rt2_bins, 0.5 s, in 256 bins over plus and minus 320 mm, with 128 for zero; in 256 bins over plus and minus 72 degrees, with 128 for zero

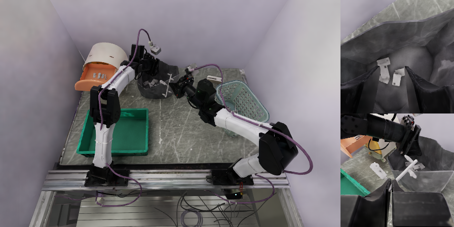R 378 1 282, 76 64 -1, 63 -75 -17, 5. L 589 89 165, 66 -55 -52, -63 -77 1, 42. Camera -125 37 852, 51 -4 -86, -1 -100 4

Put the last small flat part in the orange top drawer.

0 128 128 128 128 128 128 254 119 129 133 124 138 126 137
